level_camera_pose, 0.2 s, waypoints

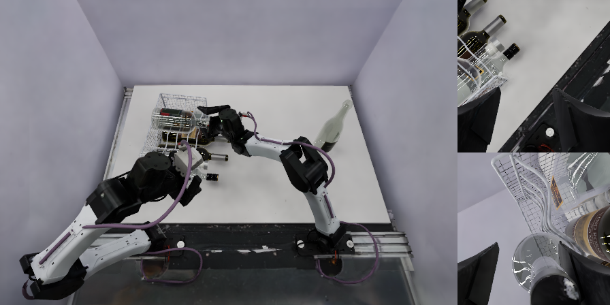R -106 808 625, -55 31 78, -7 91 -41, 71. L -107 686 294, 61 58 54, 66 1 -75, 66. Camera 961, 0 87 49, 100 0 0
R474702406445531578493591459071 L473671323561558554566501425066

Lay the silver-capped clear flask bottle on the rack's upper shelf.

R479703400448536578498590457071 L473671323560559554566501425066
